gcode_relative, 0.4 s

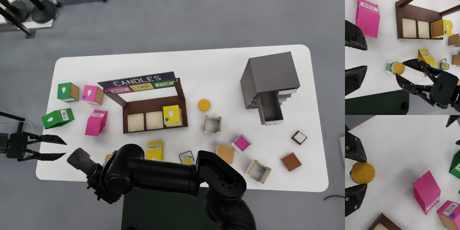R 316 172 70, 31 39 -87, 78 -62 0, 40. L 348 317 157, 2 -64 -77, -100 -4 0, 29. Camera 305 -201 861, 24 16 -96, 4 -99 -15

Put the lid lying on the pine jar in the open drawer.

T1 G91 G1 X0.3 Y-2.7 Z31.7 A0.1 B-0.1 C0.0 S0.0
T2 G91 G1 X0.0 Y0.0 Z0.0 A0.0 B0.0 C0.0 S30.0
